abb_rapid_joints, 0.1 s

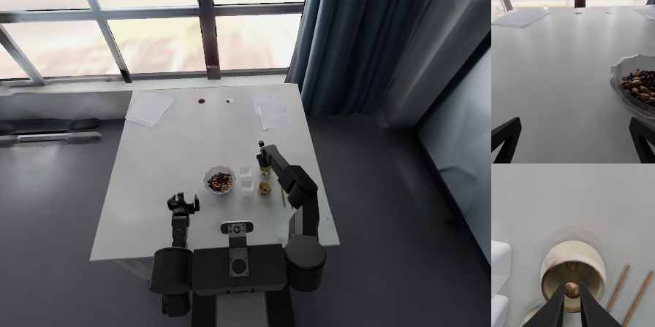R joints -62 13 67 -37 -62 -6 70, 626 -170 78, 13 3 -99, 26 -96 1, 14. L joints -6 -8 4 107 7 -2 -32, 433 254 126, 94 0 -34, -1 -100 -3, 99. Camera -176 -9 1321, 55 -3 -83, -6 -100 0
T_ROB_R: MoveAbsJ [-62.2,13.3,66.6,-36.5,-62.0,-5.6,70.0], vmax, fine, tool0;
T_ROB_R: g_MoveTo 14.3;
T_ROB_L: MoveAbsJ [-5.9,-8.0,3.5,107.0,7.1,-2.2,-31.5], vmax, fine, tool0;
T_ROB_L: g_MoveTo 99.4;

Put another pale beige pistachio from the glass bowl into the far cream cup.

T_ROB_R: MoveAbsJ [-61.8,11.2,66.9,-31.3,-61.9,-3.3,68.0], vmax, fine, tool0;
T_ROB_R: g_MoveTo 8.5;
T_ROB_L: g_MoveTo 99.2;
